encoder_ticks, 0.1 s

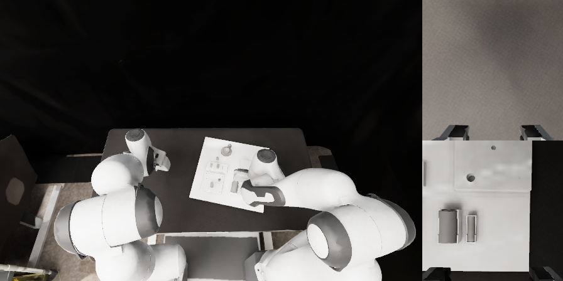R joints 33 -13 -23 -166 -11 154 79, 335 -173 153, 0 0 -100, -23 -97 0, 60. L joints 4 -4 4 -151 0 147 67, 423 311 180, 0 0 -100, -24 -97 0, 39. Camera -81 49 1200, 54 -2 -84, -3 -100 1
2425,1897,1783,155,1920,3798,2944,60,2098,2005,2094,331,2054,3722,2810,39

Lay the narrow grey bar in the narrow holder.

2421,1879,1782,142,1900,3788,2967,60,2098,2005,2094,331,2054,3722,2810,40
